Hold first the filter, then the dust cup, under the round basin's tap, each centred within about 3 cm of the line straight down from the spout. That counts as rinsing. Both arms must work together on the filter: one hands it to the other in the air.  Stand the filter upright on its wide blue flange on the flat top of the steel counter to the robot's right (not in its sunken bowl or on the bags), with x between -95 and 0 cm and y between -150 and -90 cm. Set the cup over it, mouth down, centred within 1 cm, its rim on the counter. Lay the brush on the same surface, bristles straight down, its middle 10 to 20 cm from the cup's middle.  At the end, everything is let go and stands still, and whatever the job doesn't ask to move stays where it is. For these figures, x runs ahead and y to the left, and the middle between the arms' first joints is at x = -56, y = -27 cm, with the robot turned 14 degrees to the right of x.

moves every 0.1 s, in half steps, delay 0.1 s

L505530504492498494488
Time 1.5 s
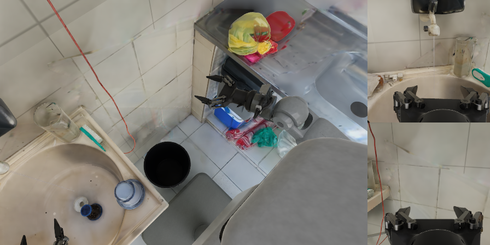C567 R514680358415529545546499589090e644674262 L398683244453530583587500549090e492685124

L508560506481496488488
L511544509486498492491e468466473
L511542509486498492500e462456468
L515568507480498487500
L516562509483498487500
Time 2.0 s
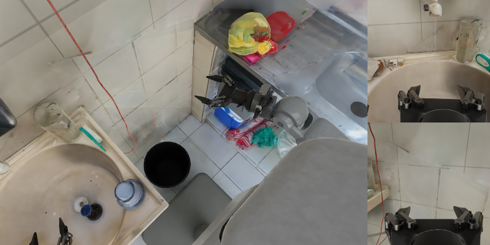C567 R514680358415529545546499589090e644674262 L400696245453546576585500553078e484679120

L514562508483498487500e426436471
L515572507478498486500e408424475
L515576507477498485500
L514576505477496485500
L512574507478496486500e405452515
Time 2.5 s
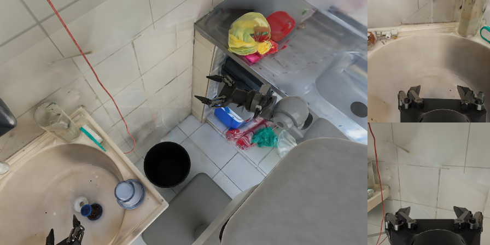C567 R514680358415529545546499589090e644674262 L403713247457564564582498557078e465666118

L512572507478496486500
L511572506477496487500
L510570507478496486500e411470540
L510566507480498487500e423476542
L502542501486498495500
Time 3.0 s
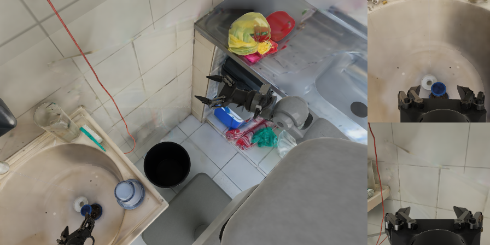C567 R514680358415529545546499589090e644674262 L406730249464579549580499560078e446660125

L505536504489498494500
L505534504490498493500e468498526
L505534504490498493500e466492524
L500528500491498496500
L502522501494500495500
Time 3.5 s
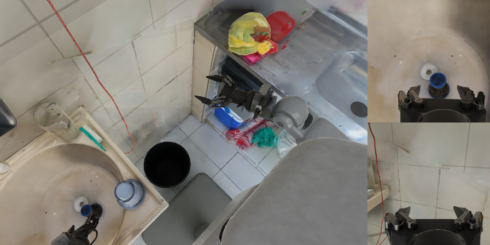C567 R514680358415529545546499589090e644674262 L407738249467585541579500561078e438660131

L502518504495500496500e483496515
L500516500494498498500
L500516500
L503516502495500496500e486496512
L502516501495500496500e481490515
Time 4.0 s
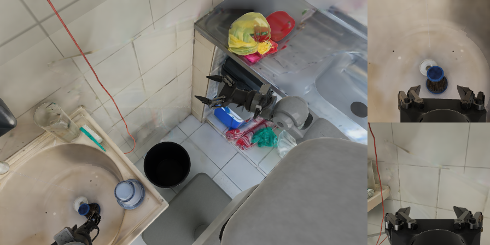C567 R514680358415529545546499589090e644674262 L408743250470588538579500562078e435661134

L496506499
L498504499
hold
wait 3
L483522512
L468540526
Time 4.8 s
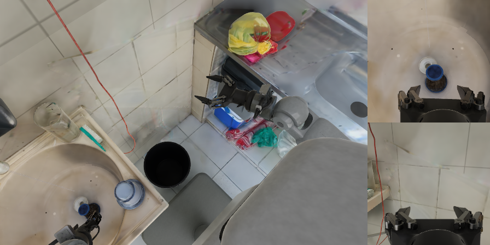C567 R514680358415529545546499589090e644674262 L407745251470588537579501562078e433661137

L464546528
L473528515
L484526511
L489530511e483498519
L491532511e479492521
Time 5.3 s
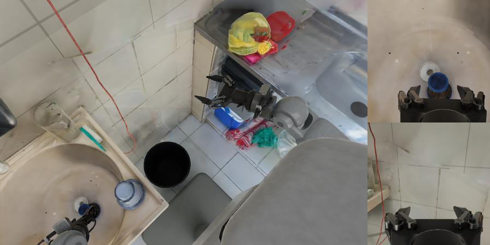C567 R514680358415529545546499589090e644674262 L401753256470588537579500562078e431666142

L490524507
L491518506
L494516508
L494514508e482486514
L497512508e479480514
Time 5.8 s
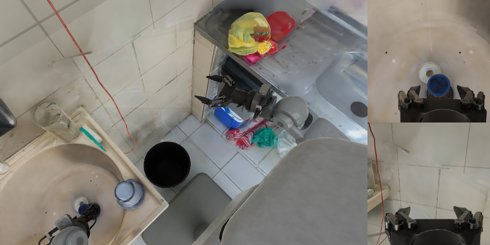C567 R514680358415529545546499589090e644674262 L399758258470588537578500562078e429666146

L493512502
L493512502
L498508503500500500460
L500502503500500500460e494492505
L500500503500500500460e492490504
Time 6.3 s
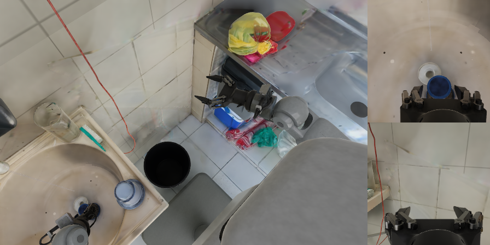C567 R514680358415529545546499589090e644674262 L399760259470588537578501562048e426665148

L498500499500500500460
L498500499500500500460
L498500499500500500460
L498498499500500500460
hold
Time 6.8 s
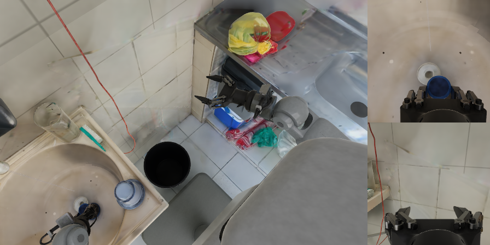C567 R514680358415529545546499589090e644674262 L398760258470588537579501562047e425663148

hold
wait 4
L500488500
L500474500
L496448505
Re517472511 L493428510503500502490
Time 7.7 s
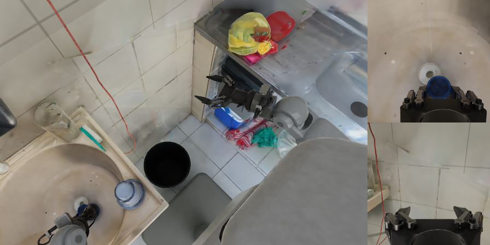C567 R514680358415529545546499589090e645673263 L398756258471589536578501562047e425661148

Re520466513 L491446511e487464497
R500506497 L489450514503502502490e484464501
L486444515503504502490
L480430520506502505490
Re514474511 L477432523506502505490
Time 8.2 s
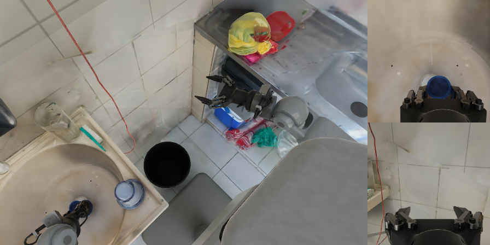C567 R514680358415529545546499589090e647670264 L395741261469587539579500561047e422654147

Re516470512 L474432528506504505490
R501504498 L471432528508502506490
L469432527508502506490e488472506
L472432527506502505490e484462508
L471434525505502506490
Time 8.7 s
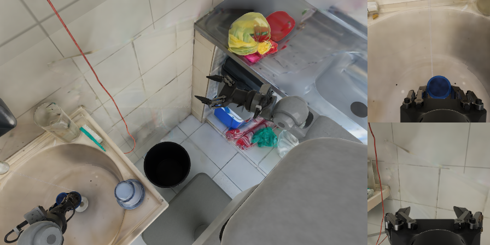C567 R514680358415529545546499589090e648667265 L389724268467583545581500559047e421649147

Re510480507 L471436525505502506490
Re510480507 L470436523506502505490
L467436523506502505490
L467436523506502505490
L469436524505502506490
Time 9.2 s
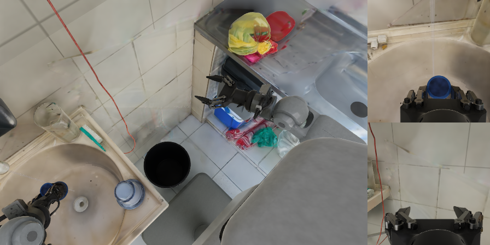C567 R514680358415529545546499589090e649665266 L382708274465579550582500557047e417639149

L470436523505502506490
R494500498500498497500 L471436525506504505490
R488502496498496496500 L471434525506504505490
R483502492498494493500e509478534 L469436524505502506490
R470502487497490488500e507468566 L481462515
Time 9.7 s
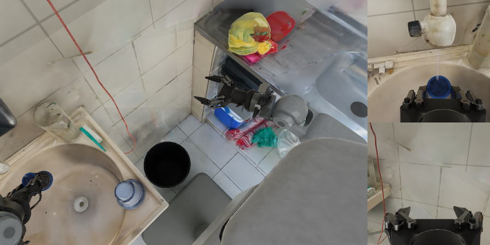C567 R513680358415531543545499589090e649663272 L375692280463575555583500555047e415630151

R454506478495484481500 L492488507
R437502467494480478500
R428498465496478479500e484438639
R436494469499480484500e483428621 Le499478502
R441504465499480482500 Le500474503
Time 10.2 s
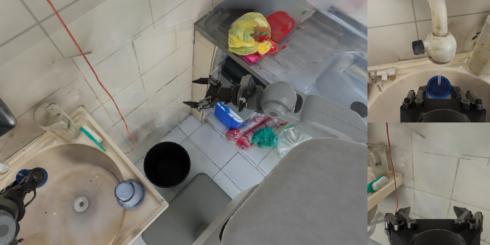C567 R500682352417547529532498595090e647653296 L374690281463574556583501555047e415627152

R439508461496480482500
R432500461499478484500
R433500459501478486492e444428606
R433500456500480487492e437426598
R435504453500480487494 Le502472501
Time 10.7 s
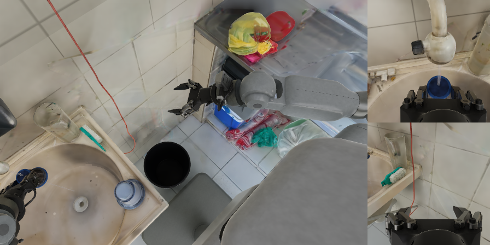C567 R485683343420558515517498599084e636638320 L374690281462574555583501555047e415625153

R436502451502480491500 Le502470501
R435500453502482494500
R438502453502484494500
R440502449502484494500
R440502447502484497500
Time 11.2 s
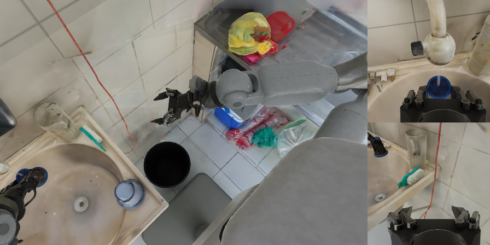C567 R470683332422563504503497600083e620625336 L374690281462574555584501555047e415621153

R439500448504484498500 Le502472501
R443502446504484498500e419446536 L527494508502500497490e501470506
R441498445504484501500e418444531 L550490513502500494490
R443498449504486501500 L566488523500502493490
R443498449504486501500 L567486524500502493490
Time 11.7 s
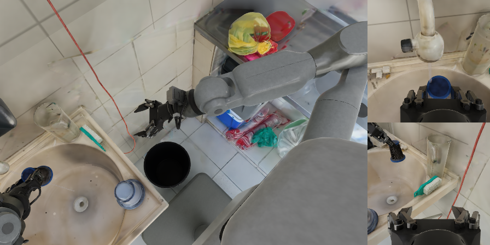C567 R456682320422562496491494599083e601614345 L382689283465575556583497556047e415618155

R443500446504486501500 L569482525503502492490
R446500446504486501500 L567484524503500492490
R444500445504484501500 L570486523503500492490
R443500446503486502500 L572484525503502492490
R448500450503486502500 L567486521502502494490e497470520
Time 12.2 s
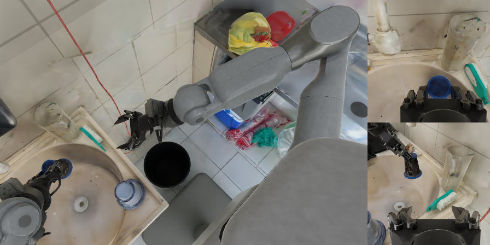C567 R442681308421561490480490598083e584607349 L399686289471577557583490556047e414615158

R467504464503490500500e449482501 L542488514e499470514
R472502471503492500500e457484500 L534494508500500497490
R473500472502494501500 L532496507
R474498475502494501500 L533494510502502497490
R479502479 L527494508
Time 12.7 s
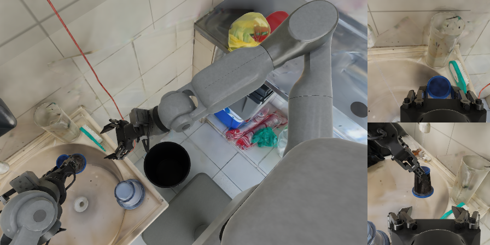C567 R434681301422560486474488596083e572604349 L408684292473577558583487555047e413612162

R483500482500496500500 L521496506500500497490
R487500485 L519496505
R487500487500496500500 L514494505501500498490
R488500486 L512496504
R490500487502496501500 L515496504e502480507
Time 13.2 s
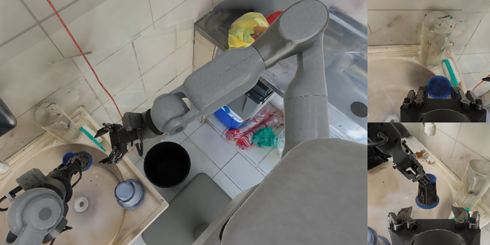C567 R431680298422561484471488595083e567604349 L412683293475577559582485555047e413610164

R490500487 L515498504501500498490e502478507
R493502492 L510500500
R496502495 L502502497
hold
hold
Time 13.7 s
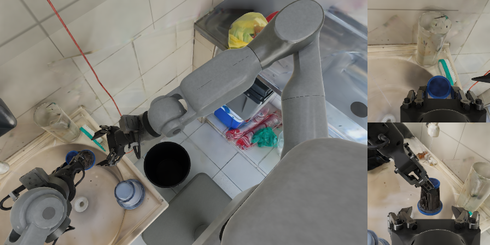C567 R430680296422560483470487594083e564604349 L414682294476577559583484554047e413608164

hold
R475512493497500500500
R455524486496500499500
R457528484
R465524486
R470522490
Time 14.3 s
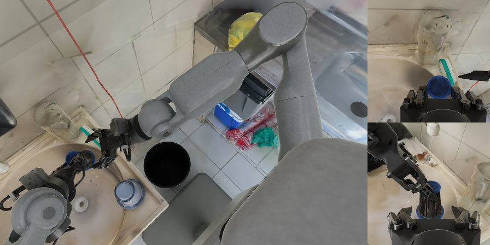C567 R422684294422560482470489595083e556605349 L414683294475577559582484555047e413608164

R476520492
R482516491
R485512493 Le502486504
R486510495 Le502486504
R487510497
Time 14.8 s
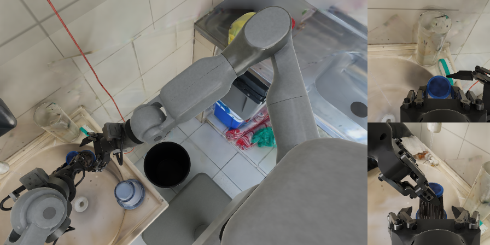C567 R417688293422560482470489595083e550607348 L414682294476577559582484554047e413607165

R488508496
R488510496498500499500
R491508496
R495504496500500500460
R498500496500500500460
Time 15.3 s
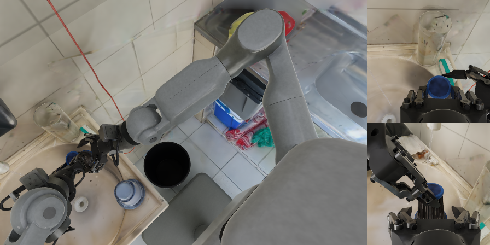C567 R415690292422560482470490595073e547608347 L414683294476577559582484555047e413606165

R500500497500500500460
R500500500500500500460
R500500500500500500460
R500500500500500500460
R500500500500500500460
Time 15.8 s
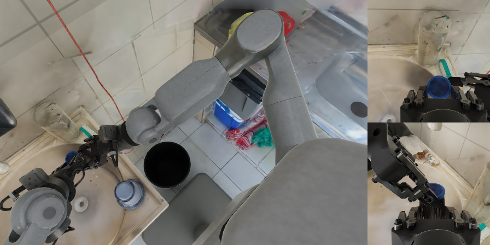C567 R415690292422560482470490595052e547608347 L414682294475577559582484555047e413606165

R499500502 L500500500500500500534
L500500500500500500534
L500500500500500500530
L500500500500500500511
hold
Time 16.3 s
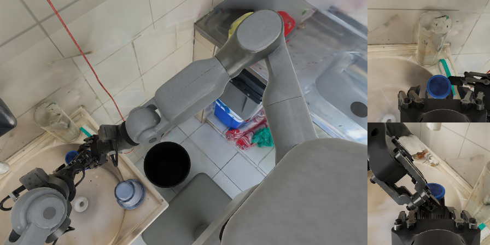C567 R414690292422560482470490595052e547608347 L414682294476577559582484555079e413606164

hold
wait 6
R504500501 L504472491
R508500503 L507444480
R510500507 L507424480
R531500522 L495450474505500504500
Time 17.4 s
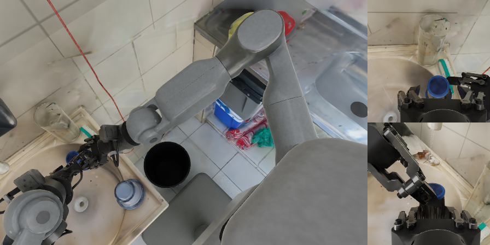C567 R415690292422560482470490595052e549608348 L416674290476577559582484555079e415606160

R553498536 L484476468505502506500
R548498536 L486496472
R548496539 L482502468504500505500
R558496539 L470506457504500508500
R560496543 L471510453504502505500
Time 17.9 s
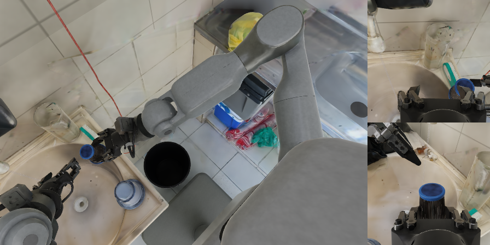C567 R428690300423561481469490595052e562608350 L410672282472574561584487553079e419612149

R559496545499506502490 L468514453505502506500
R562496547499508502490 L459520448506500509500
R563496546496506502490 L460524444506500509500
R563496546496508502490 L461526445506502509500
R564496549496510502490 L460526444505502506500
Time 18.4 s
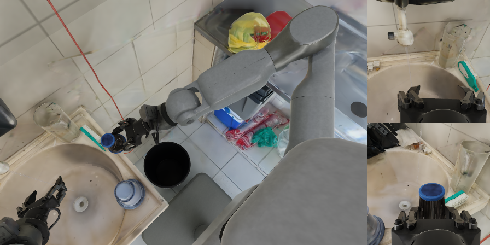C567 R442690310421560483473491596052e582610350 L400676269467568566586493551079e429626133

R564496544496510502490 L459526446505500506500
R564496549496512502490 L457524444504500508500
R565496547496514502490 L452524441504502508500
R562496547495514504490 L452524441506500509500
R562496545495514504490 L449524441506498509500
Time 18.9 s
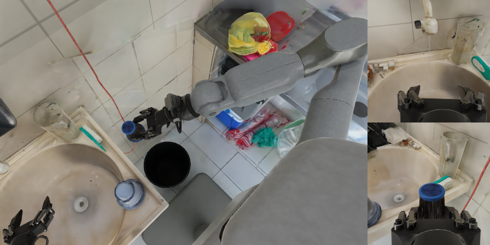C567 R458690320420559488481494598052e604617344 L390681256463561570588498548079e442635121

R563496546495514504490 L454526442504500508500
R563494543495514504490 L452526441504500508500e545484471
R563496546495516504490 L471518463e526476482
R563494546495516504490 L486510482
R563494543495516504490 L497500498
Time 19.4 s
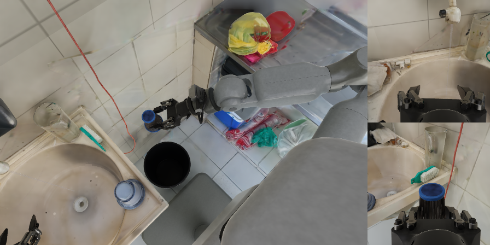C567 R474691330419558495492497600052e625628332 L382686247461557572588501547079e451635115

R561494542496516505490 L497500498
R562494540496518505490 L497498498
R564494541496518505490 L497498498
R565494540498518506490 L497500498e498482499
R568498539499518504490 Le498480499
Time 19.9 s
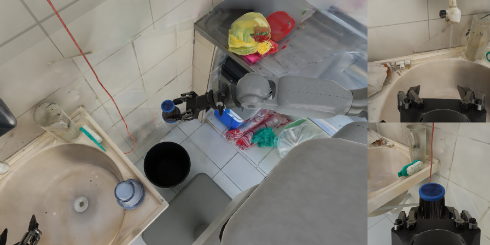C567 R489691340417556505505499600052e640641314 L382685246460557572588501548079e451635115

R566500535498518503490e544518420
R568498537498518503490e538504424
R570502533499518502490
R569502535499518502490
R570502533499518502490
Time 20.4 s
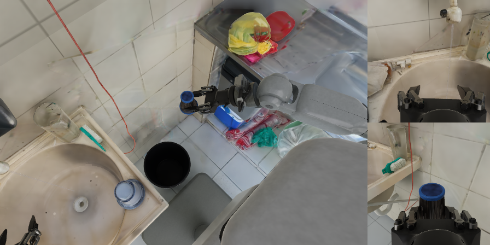C567 R505691348418555516519500598052e650646295 L382686246460557572588501548079e450633115

R570502536500518503490e525482428
R570502536500518503490e523472434 Le497482500
R573508533498518499490 Le497480500
R574506534500520500490
R572502535500520500490
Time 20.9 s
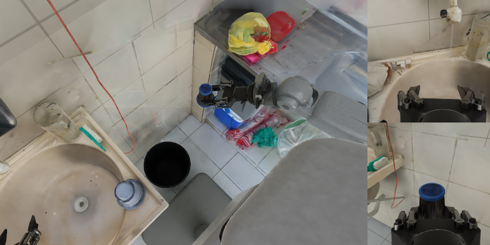C567 R522691356420553528533499594052e654643279 L382685246460557572588501548079e450631115

R572502535499518502490e510474444
R570502536500518503490e508468450
R574508534500518500490
R573504533500518500490
R573500536502518501490
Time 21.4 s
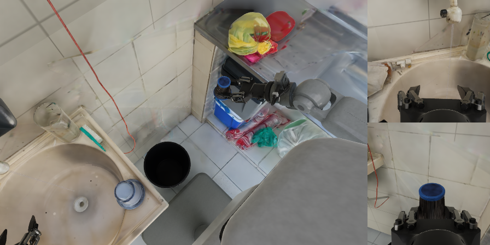C567 R538692365425553540546499589052e656640267 L382686246460557572588501548079e450630115

R570500536500518503490 Le499484502
R572502535499520502490 Le499482502
R570500533500520503490e500486467
R570500533502518501490e500484470
R573504533500518500490
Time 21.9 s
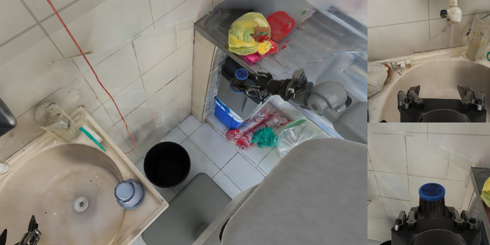C567 R555692373431551551559499581052e656639258 L382685246460557572588501548079e450629115

R572502535499518502490
R569500535500518503490
R568500537502518501490
R569500538502518501490
R569500538502518501490 Le499486502
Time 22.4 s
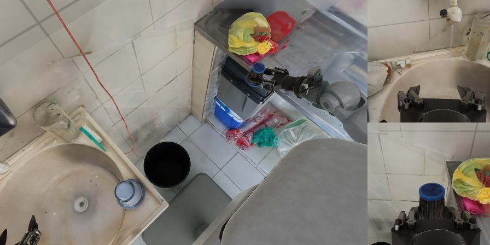C567 R571693382439551560570500571052e655639253 L382685246460557572588501548079e450628115

R568500539503520502490 Le499484502
R565500540502520504490
R564502539500520503490
R564502541502520501490
R563502543503522502490
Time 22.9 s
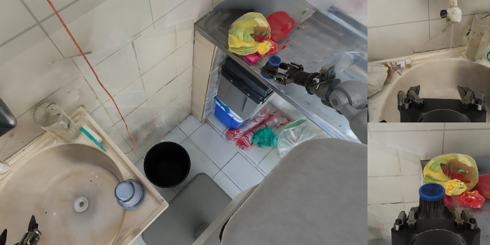C567 R588694391450550570581499559052e655641252 L382686246460557572588501548079e450627115

R563502543502522504490
R558506542500520503490
R559506545502522501490
R554506544502522501490
R554506544500522503490
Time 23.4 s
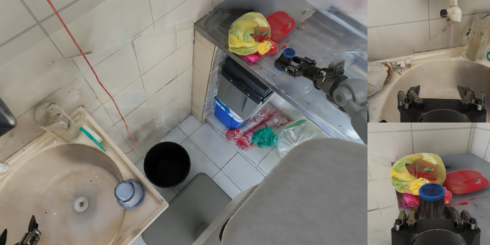C567 R604695402464549579591499542052e654645254 L382685246460557572588501548079e449626115

R555504547502522501490e502508524 Le499486502
R553504546503520502490e502506527 Le499484502
R552510545502518501490
R556516545502520501490
R549516545502518501490
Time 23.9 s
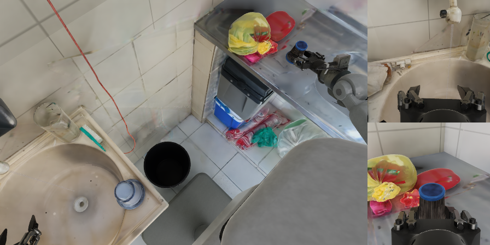C567 R619698413479548585597499524052e654648260 L382685246460557572588501548079e449625116

R530510530500510503490
R522514524500506503490
R521520521
R520522520502504501490
R517516518
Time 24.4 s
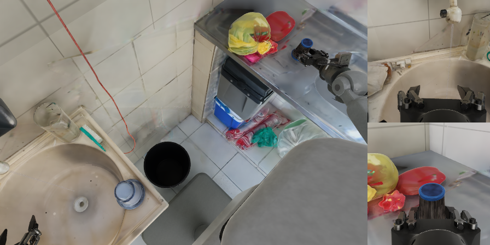C567 R626702419484547587598500518052e654650264 L382685246460557572588501548079e449624116

R512514514
R510510510 Le499488502
R508508509 Le499486502
R508508509500502500490
R507508510
